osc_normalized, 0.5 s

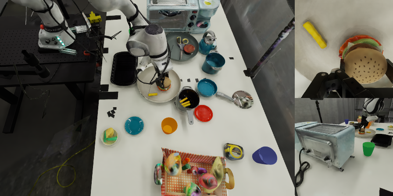R 603 -368 49, 21 -12 -97, 48 87 -1, 66. Camera 460 -863 844, 4 45 -89, 100 -8 1

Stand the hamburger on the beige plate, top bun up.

[0.000, 0.000, 0.000, 0.000, 0.000, 0.000, 0.41]
